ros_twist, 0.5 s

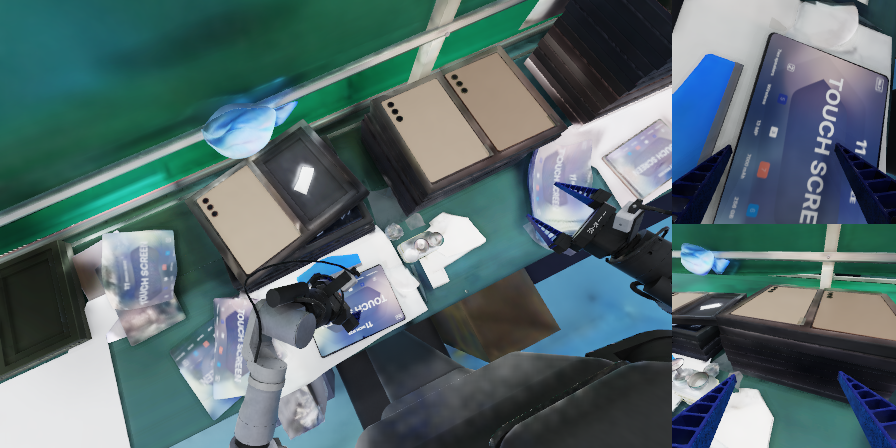R 244 -424 243, 91 34 -26, 35 -94 0, 103. L 236 59 32, -6 -56 -83, -94 -24 23, 103. Camera 267 81 866, 19 -9 -98, -42 -91 0

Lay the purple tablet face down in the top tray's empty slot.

right_twist: {linear: {x: 0.000, y: 0.000, z: 0.000}, angular: {x: 0.00, y: 0.00, z: 0.00}}
right_gripper: {position: 0.103}
left_twist: {linear: {x: -0.083, y: 0.022, z: -0.001}, angular: {x: 0.00, y: 0.00, z: 0.00}}
left_gripper: {position: 0.103}
